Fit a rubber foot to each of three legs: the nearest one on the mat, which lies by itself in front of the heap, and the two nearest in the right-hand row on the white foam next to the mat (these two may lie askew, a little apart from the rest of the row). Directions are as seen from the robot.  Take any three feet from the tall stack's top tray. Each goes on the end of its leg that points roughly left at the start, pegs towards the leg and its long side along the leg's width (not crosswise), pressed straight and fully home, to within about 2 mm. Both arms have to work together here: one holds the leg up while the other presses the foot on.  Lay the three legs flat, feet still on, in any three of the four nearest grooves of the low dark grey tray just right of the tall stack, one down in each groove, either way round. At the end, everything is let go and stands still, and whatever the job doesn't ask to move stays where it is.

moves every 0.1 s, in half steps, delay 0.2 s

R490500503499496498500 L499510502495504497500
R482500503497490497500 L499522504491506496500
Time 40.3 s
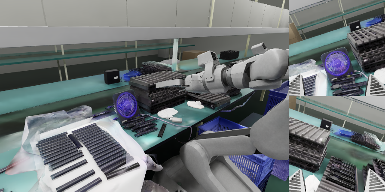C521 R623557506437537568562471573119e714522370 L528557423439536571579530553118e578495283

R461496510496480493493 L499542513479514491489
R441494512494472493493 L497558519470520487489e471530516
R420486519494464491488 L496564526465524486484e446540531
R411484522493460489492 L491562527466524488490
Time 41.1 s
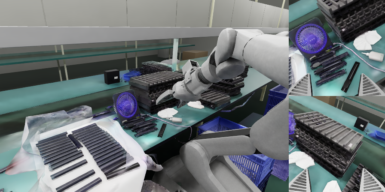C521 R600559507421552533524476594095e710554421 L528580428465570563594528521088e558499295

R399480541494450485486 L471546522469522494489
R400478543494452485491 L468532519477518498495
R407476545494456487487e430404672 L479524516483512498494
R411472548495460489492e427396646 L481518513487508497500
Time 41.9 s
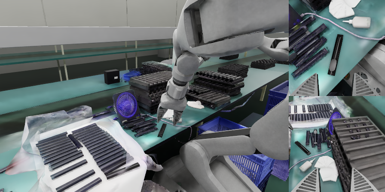C521 R563561513434569471456495589058e681533491 L528603429489592538598515491063e531488324

R414470527502478499492 L474514548482514494490
R402474520502482501495 L474514544484514494494
R381490494507492504495 L479514539486512493492
R364500478513502509500 L478514535486510493495
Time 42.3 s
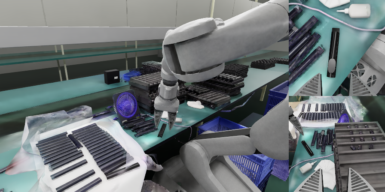C521 R548562515445571457440501580047e663518500 L526611432498597524597507478050e524500338

R375522459513508511500e451504478 L483508529491508496495
R391532454511514510500e473518478 L484498527496504499500e486478547
R430518469508510506500 L490498515e490478525
R457516472505506503500 L486490516
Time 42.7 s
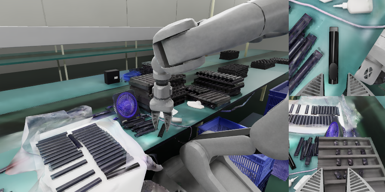C521 R523564511439571465442491581043e648515498 L524616435505599514595500470042e520500352

R480512489 L492494508
R496508493
R502506499
R502504501
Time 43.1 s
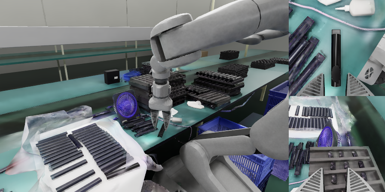C521 R515566507436570470446486583043e646517495 L523615437504599514595500470041e519498354

R503504503
R503504503
hold
hold
hold
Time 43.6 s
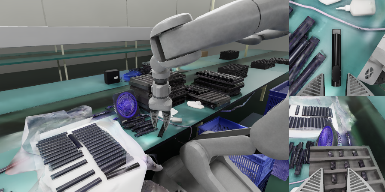C521 R515566507436571470446487583043e646517495 L523615437504599514595500470041e519498354

hold
R498506501500500500490
R496510499500500500490
R496514499500500500486
R496512499501498502491
R498512499 Le496482507
R498514499 Le494478508
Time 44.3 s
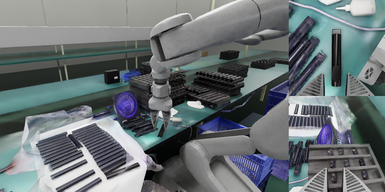C521 R515568507436571470446487583025e645517495 L523615437504599514595500470041e518497355

R498514499 L484490510
R498512499
R499508498 L503504495
R499506498 L503502495
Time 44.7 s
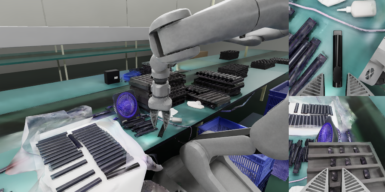C521 R515571507436571470446486583022e645518494 L523615438504599514595501470041e518495355

R499504498 L502500499
R498502501 Le496478507
R498502501 Le496476507
R498502499 L486488510
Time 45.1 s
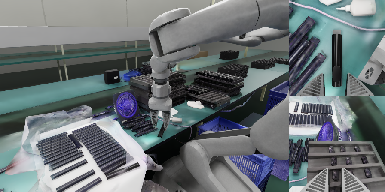C521 R515572507436571470446486583022e645519494 L523615437504599514595500470041e518495355

hold
L504506493
L505504495
hold
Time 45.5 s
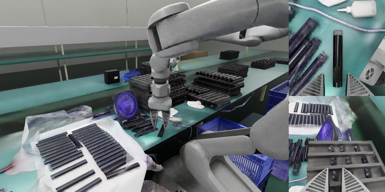C521 R515572507436570470446486583022e645519494 L523615438504599514595500470041e517492356

hold
hold
hold
hold
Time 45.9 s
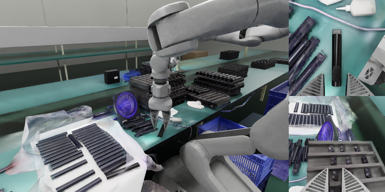C521 R515572507436570470446486583022e645519494 L523615437504599514595500470041e517492356

R502502499500500500486
R502502499500500500486
R501500502500500500494
hold
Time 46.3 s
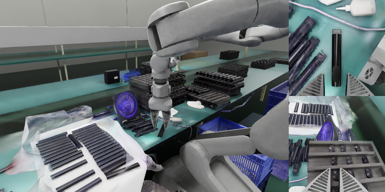C521 R515573507436570470446486583012e645519494 L523615437504599514595500470041e517492356

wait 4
R500484500
R500470500
R505454503499506502500
R508446508499512504500
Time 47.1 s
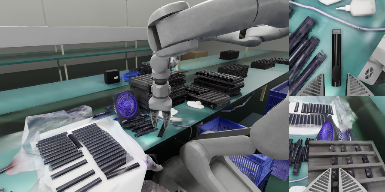C521 R515572507436571470446486583010e646519494 L523615437504599514595500470041e517492356

R524470514500524508500 L499506498e498486507
R538492519499534513500 L501514498e498486507
R557514518497542513500 L487506507502500501494
R562520515497544513500 L490510503500500500494
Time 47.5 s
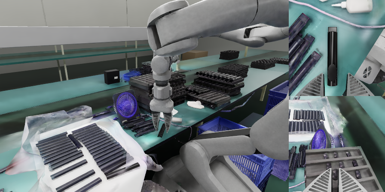C521 R516562510428566479457483589010e654522495 L524617436505599513595499470041e517491357

R565526510497544513500 L495514497
R562528508495544514500 L496512501
R561528504496544516500 L498514501
R558526501496544516500e541588388 L498516499
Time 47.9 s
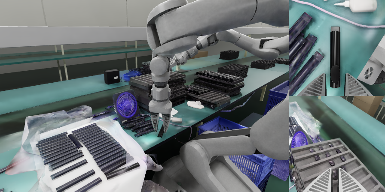C521 R526561517417556504491479597010e670537488 L523618436505599513595499470035e517491358

R556524500494544516500e527582377 L499514498
R554522500494544516500 L499512498e498490509
R555518504496546516500 L498510501e498488509
R500500500500500500500 L500500500500500500500
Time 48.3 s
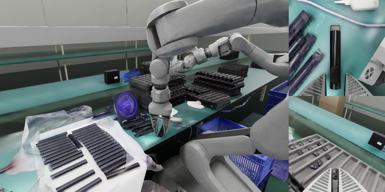C521 R537563521417546532526480595010e678552469 L524621436505599513595499470035e517492358

R500500500500500500500 L500500500
R516486531505512503500 L497496505
R508500498499506502500 L495496503
R501496502 L496500499
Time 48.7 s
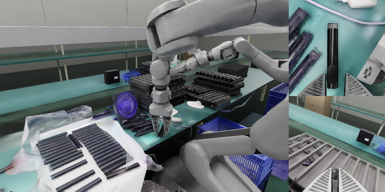C521 R541565523420543541537481591010e679556460 L524621436506599512595498470035e517491358

R501494502 L496500499
R501496504 L496500499
R507496504501506502500 L496500499
R512496507499510504500
R525502508498522509500
R534502512500532515500
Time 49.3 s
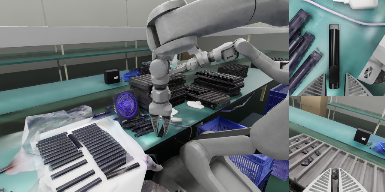C521 R542564523421542544540482590010e679558455 L524621436506599512595498470035e517491359

R538506504496536518500
R542508503496538518500
R540506504496536518500
R538508504496534518500
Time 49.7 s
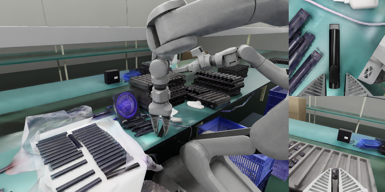C521 R550564527430534562562486577010e680561441 L524621436506599512595498470035e517491359

R528510503497526511500
R514510498498516507500
R506504498499506504500
hold
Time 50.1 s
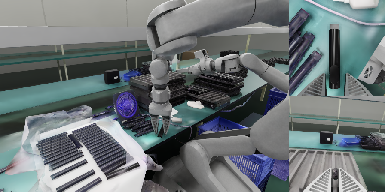C521 R557564529441529575577493564010e679562428 L524621436506599512595498470035e517491359

hold
hold
hold
hold
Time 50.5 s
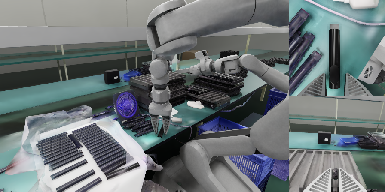C521 R557565528442529576579495562010e679561426 L524621436505599512595498470035e517491359

hold
R500506500 L500494500
R500512500 L500486500
R498518499 L501486502502498501500
R498518499499498498500 L505488503505498503500
R497512497 L506502498
R499508498 L509512494e499492502
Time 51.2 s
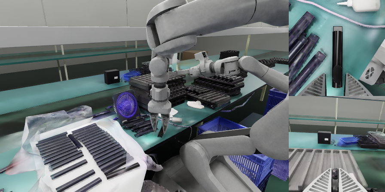C521 R557567528442529576578495562010e679561426 L522618437504599514596500471035e517490358

R499508498 L507514496e498490507
R499508498 L496504509
R499506498 L498506507
R499506498 L504510501
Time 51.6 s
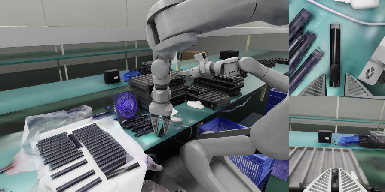C521 R557568528442529576578494562010e680562426 L523620436503599514596501471035e517490358

R499506498 L504510499
R499506498 L504510499
R499504498 L504510499
L503508497
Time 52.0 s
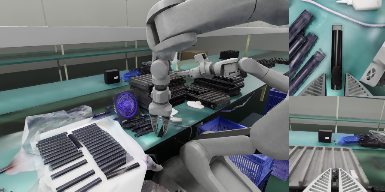C521 R557569528442529576578494562010e680562426 L523621437503599514596501471035e517490359

L503508497e498488507
L501506498e498486509
R500500500 L500500500
L500500500
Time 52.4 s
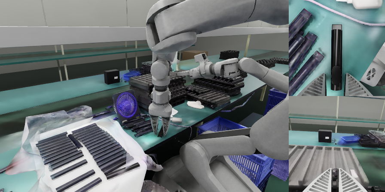C521 R557569528442529576578494562010e680562426 L523622436503599514596501471035e517490359

L513504488
L509498494
L508496498
L508498500
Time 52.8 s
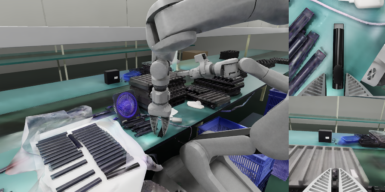C521 R557569528442529576578494562010e680562426 L522621436503599514596501471035e517489359

L508498500
L510490499
L508482500
L509482502499502498500
L515486502497504497500
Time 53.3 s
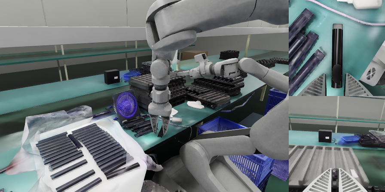C521 R557569528442529576578494562010e680562426 L522620436503599514596501471035e517489359

L513498503
L507508502
L502514499
L501516498e498492509
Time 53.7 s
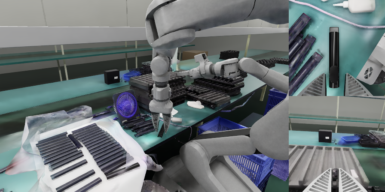C521 R557569528442529576578494562010e680562426 L524618437505599513595499469035e516487359

L501516498e498490509
L493502512
L496504507
L500508500
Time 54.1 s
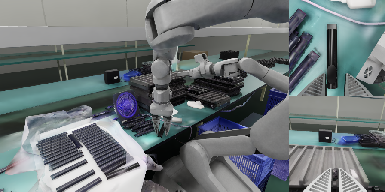C521 R557569528442529576578494562010e680562426 L525621436505599512595499469035e516487361

L500506500
L499508498
L499508498
L499508498
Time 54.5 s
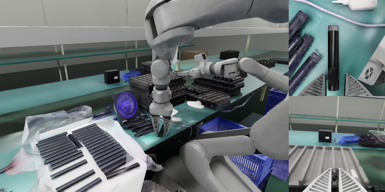C521 R557569528442529576578494562010e680562426 L524621437505599513595499469035e516487361

L499506498500500500478e499492504
L499504498500500500478e499490504
L504500501501498498490
L506502498499498498495
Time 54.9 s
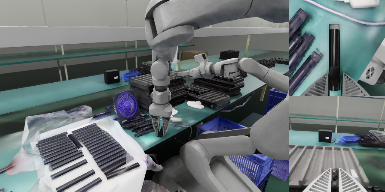C521 R557569528442529576578494562010e680562426 L523622437504599513595500469021e516487362

L501502498500500500495
L499500498500500500495
L499500498500500500505
hold
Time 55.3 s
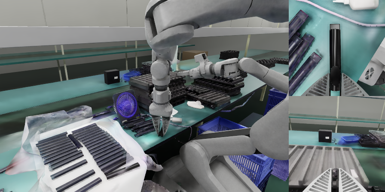C521 R557569528442529576578494562010e680562426 L524622437505599513595499470018e516486362

hold
hold
hold
hold
hold
hold
hold
R498500499
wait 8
R502500499500500500506
R502500499500500500507
R500500500500500500505
hold
hold
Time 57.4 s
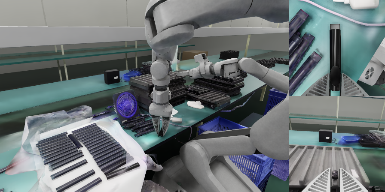C521 R557569528441529576578495562015e680561426 L524622436505599513595500470018e516486362

hold
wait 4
R500500500500500500512
R500500500500500500512
R500500500500500500507
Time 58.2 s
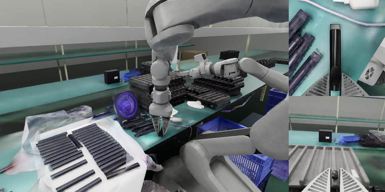C521 R557569528441529576578495562018e680561426 L524622436505599513595500470018e516486362

hold
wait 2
R501500502503500503500
R499502502506498507500
R496506501510496514500
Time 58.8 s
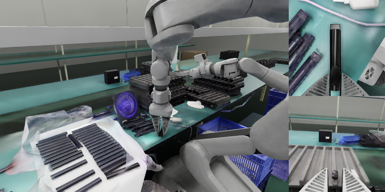C521 R557569528441529576578495562026e681561426 L524622436505599513595500470018e516486362

R497506505515496519500
R499508504516496521500
R499508504516494521500
R499506502512496515500
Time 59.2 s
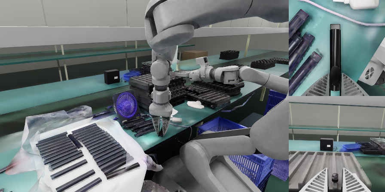C521 R556569529438518576577497563026e685561426 L524622436505599513595500470018e516486362

R501506502509498510500
R498506499503498505500
R500508500
R498506501
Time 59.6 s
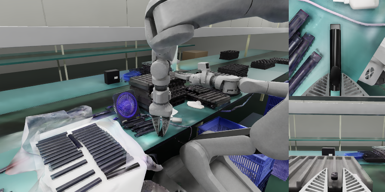C521 R556571530435505576576500565026e688561426 L524622436505599513595500470018e516486362

R498506501
R498502499
R498498499
hold
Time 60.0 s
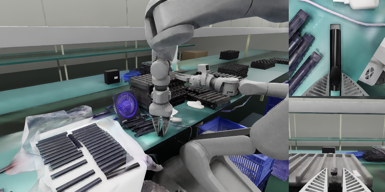C521 R556573530435505576576500565026e688561426 L524622436505599513595500470018e516486362

R498500499
hold
hold
hold
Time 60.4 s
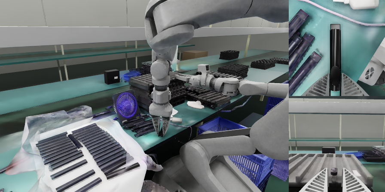C521 R556573530435505576576500565026e688561426 L524622436505599513595500470018e516486362

hold
hold
R498500499
R498500499
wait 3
